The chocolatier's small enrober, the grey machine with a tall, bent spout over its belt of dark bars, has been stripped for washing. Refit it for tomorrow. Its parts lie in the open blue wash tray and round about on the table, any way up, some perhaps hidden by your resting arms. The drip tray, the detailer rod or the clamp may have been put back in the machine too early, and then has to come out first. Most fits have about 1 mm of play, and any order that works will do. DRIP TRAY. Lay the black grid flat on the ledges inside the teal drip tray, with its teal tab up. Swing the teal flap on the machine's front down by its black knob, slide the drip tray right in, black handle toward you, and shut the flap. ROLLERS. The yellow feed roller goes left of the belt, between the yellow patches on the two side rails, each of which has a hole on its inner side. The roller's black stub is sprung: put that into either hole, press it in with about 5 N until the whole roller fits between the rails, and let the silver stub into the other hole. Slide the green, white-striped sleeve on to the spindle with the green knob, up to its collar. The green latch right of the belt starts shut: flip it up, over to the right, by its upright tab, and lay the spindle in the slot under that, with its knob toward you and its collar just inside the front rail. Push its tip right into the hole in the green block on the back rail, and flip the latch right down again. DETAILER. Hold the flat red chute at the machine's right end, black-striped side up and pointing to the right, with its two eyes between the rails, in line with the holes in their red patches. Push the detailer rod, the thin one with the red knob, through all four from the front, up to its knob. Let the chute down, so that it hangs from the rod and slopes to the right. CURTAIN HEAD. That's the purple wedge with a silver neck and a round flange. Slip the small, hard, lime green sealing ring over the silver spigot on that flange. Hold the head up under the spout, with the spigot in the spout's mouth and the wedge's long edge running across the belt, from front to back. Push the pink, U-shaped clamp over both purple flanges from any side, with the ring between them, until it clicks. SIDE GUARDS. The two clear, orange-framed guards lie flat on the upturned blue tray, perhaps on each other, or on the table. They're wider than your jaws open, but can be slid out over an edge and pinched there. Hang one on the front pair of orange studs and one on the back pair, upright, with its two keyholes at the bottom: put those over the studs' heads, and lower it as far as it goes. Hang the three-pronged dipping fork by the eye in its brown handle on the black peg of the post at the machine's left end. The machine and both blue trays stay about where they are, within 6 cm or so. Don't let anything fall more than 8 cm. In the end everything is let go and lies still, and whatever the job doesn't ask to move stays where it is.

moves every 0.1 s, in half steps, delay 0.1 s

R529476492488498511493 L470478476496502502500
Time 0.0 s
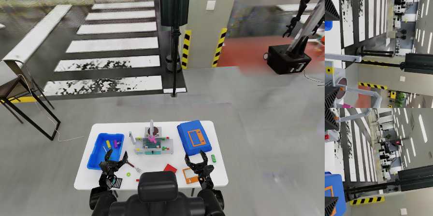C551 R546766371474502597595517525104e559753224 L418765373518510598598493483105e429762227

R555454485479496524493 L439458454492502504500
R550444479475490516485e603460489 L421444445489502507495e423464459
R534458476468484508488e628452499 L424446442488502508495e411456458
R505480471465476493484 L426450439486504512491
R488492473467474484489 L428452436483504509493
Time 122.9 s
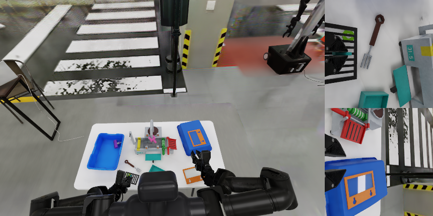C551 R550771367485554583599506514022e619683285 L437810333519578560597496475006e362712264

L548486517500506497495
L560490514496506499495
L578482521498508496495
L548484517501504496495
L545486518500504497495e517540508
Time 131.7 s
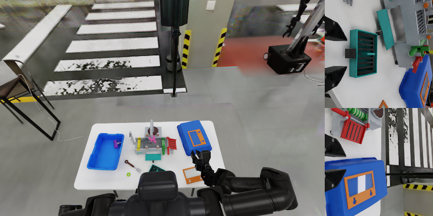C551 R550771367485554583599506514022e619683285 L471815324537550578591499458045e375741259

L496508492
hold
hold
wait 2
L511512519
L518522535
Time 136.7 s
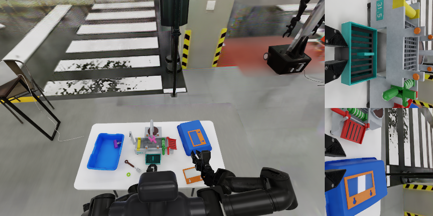C551 R550771367485554583599506514022e619683285 L474817358499552585600499502024e400762267

hold
hold
hold
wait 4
L499500507
L498502512
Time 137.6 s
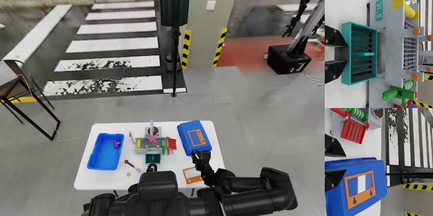C551 R550771367485554583599506514022e619683285 L474817359499552585600499502024e400762268

L498500512498500499490
L500502510
L500500513
L498500512
L498502512
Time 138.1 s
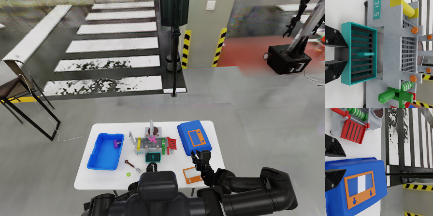C551 R550771367485554583599506514022e619683285 L473817362499552585600498502024e400762269

L500502513
L498502512
L498502512
L500502513
L500500510
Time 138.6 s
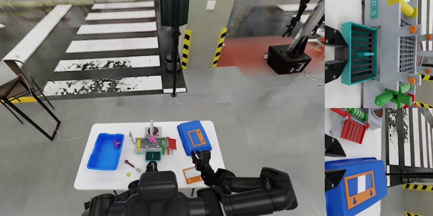C551 R550771367485554583599506514022e619683285 L473817365499553585600498502024e401762271

L501500506
hold
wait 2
L498502519
L497502539
L499500550
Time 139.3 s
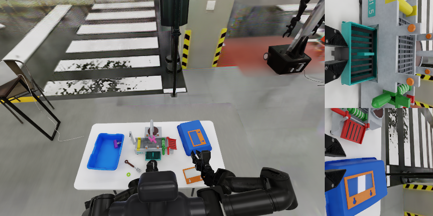C551 R550771367485554583599506514022e619683285 L473817370499553585600498502024e402762274

L497500549
L497500549
L498498544
L498498529
L499500524
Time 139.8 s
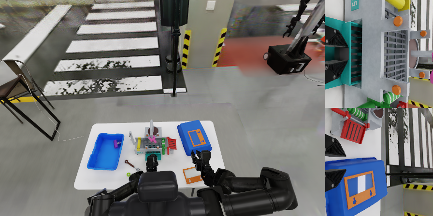C551 R550771367485554583599506514022e619683285 L473817380499552585600498502024e405762279

L499502524e515506507
L499500524e515504507
L498500519
L498502512
L498500512
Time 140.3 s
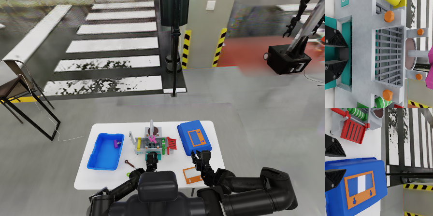C551 R550771367485554583599506514022e619683285 L473817385499552585600498502024e407763281

L500502513
L499500514
L499500514
L498500509
L499500504
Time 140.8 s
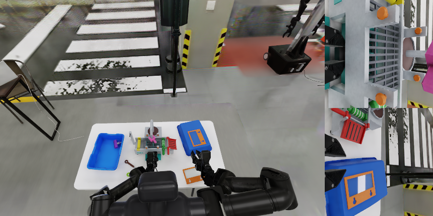C551 R550771367485554583599506514022e619683285 L473817388499552585600498502024e408763282

hold
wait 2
L499500502500498500514
L499500502500498500512
L499500502500500503510
hold
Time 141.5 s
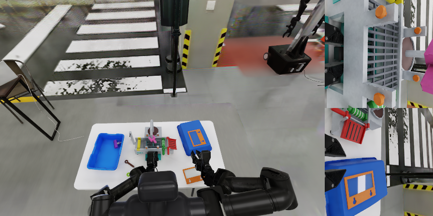C551 R550771367485554583599506514022e619683285 L473817388499553585600499502034e408763282

hold
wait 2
L500492484
L501484470
L505480455
L505478448
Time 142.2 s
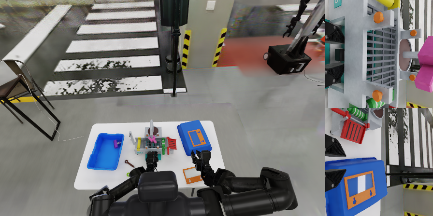C551 R550771367485554583599506514022e619683285 L472813383497552585600499503034e405762280

L506470441
L505466435
L505482458
L505498484e498502483
L501504496
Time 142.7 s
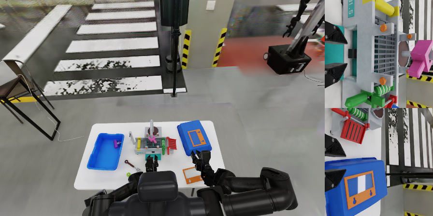C551 R550771367485554583599506514022e619683285 L473808374498552585600500503034e401762275

L502502497
L502500497
L502500497
hold
hold
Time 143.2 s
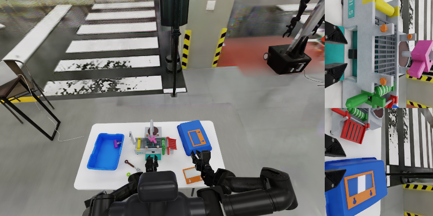C551 R550771367485554583599506514022e619683285 L473808373498552585600499503034e402762273

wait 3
L501520483
L502534468501500498500
L503542461
L500526474
L498520483502498501494
L500518484503498502494
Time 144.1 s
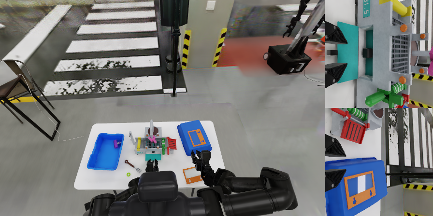C551 R550771367485554583599506514022e619683285 L473814368498551586600499503034e402763270

L503524480500500500495
L502516484
L500514487
L500512487
L500512487
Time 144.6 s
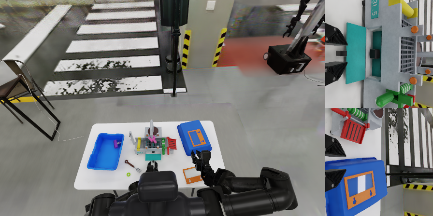C551 R550771367485554583599506514022e619683285 L473819363498551586600499503029e403764267

L502512488
L502510491502500501500
L501504496
hold
hold
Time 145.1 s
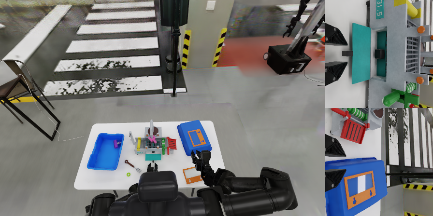C551 R550771367485554583599506514022e619683285 L473820362498550586600499503029e404764266

hold
L500506510
L499512517
L498510522
L499504514
L498504512
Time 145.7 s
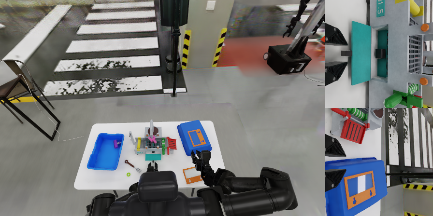C551 R550771367485554583599506514022e619683285 L473822365498550586600499503029e405764267

L500506513
L498506516
L499504517
L498506516
L500502510
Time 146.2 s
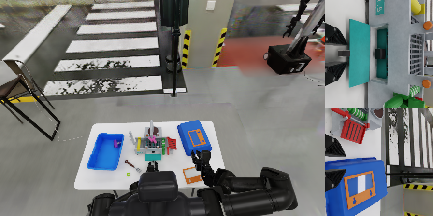C551 R550771367485554583599506514022e619683285 L473824367498550586600499503029e406765269

L499500504
L500498503500500500495
L500498503500500500495
L499498502500500500494
L499500502500500500494
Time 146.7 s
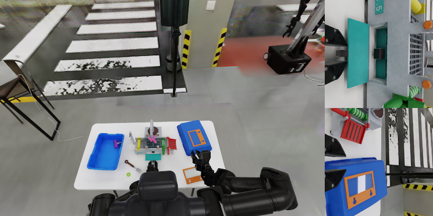C551 R550771367485554583599506514022e619683285 L473824368498550586600499503024e406765269

L499500502500500500494
L499500502500500500494
L499500502500500500494
L500500500500500500494
L499500502500500500494
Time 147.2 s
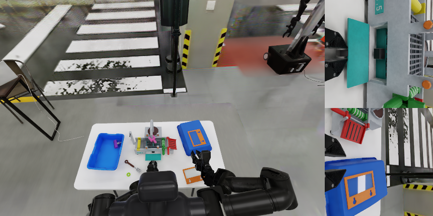C551 R550771367485554583599506514022e619683285 L473824368498550586600499503015e406765269

L499500502500500500495
L499498502500500500495
L502498501500500500495
L502498501500500500495
L500500500500500500495
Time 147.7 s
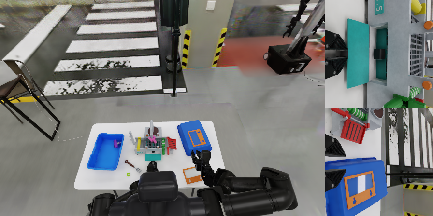C551 R550771367485554583599506514022e619683285 L473824368498551586600499503012e406765269

L500500500500500500495
L500498500500500500507
L502498501
L502500501
hold
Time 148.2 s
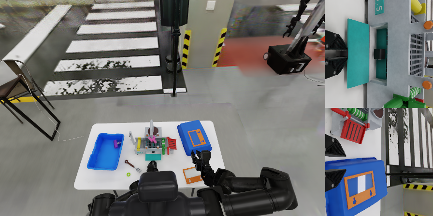C551 R550771367485554583599506514022e619683285 L473824368498551586600500503012e405764269

L500482503
L500466503
L502454507
L501456511
L500456516
L501456518
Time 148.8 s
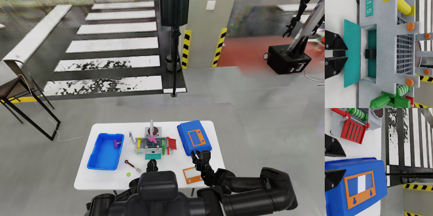C551 R550771367485554583599506514022e619683285 L473815370498551586600500503012e403763272

L500458523
L501460524
L500462528
L501466531e506500512
L498472534e508502512
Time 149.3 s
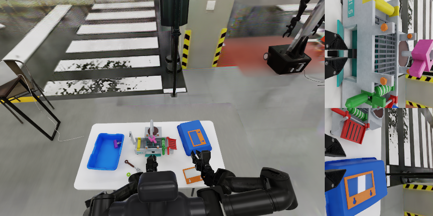C551 R550771367485554583599506514022e619683285 L473806377498551586600500503012e403762275

L500476536
L500486523501500498514
L501494508503500500511
L500502497500500500508
L501504496
